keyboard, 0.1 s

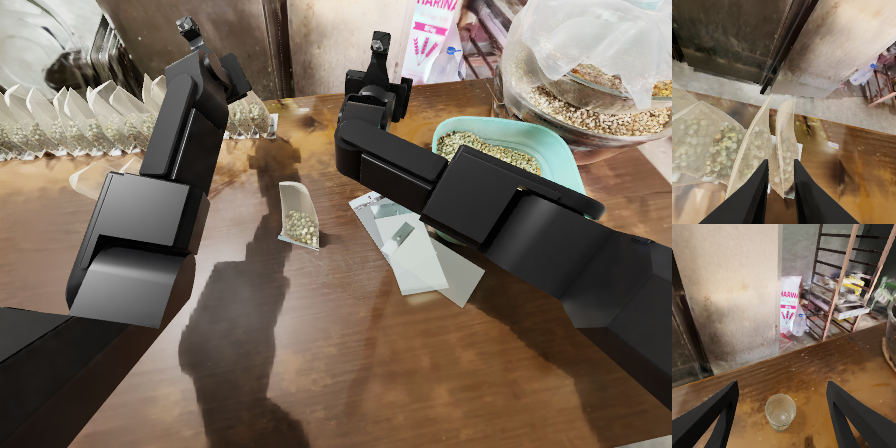R 93 362 526, 28 21 94, 96 -4 -28, 69. L -205 395 545, 3 65 76, 92 -32 24, 19. Base. Camera 517, 1 87 50, 100 -1 0

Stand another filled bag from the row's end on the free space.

L> w1 x6
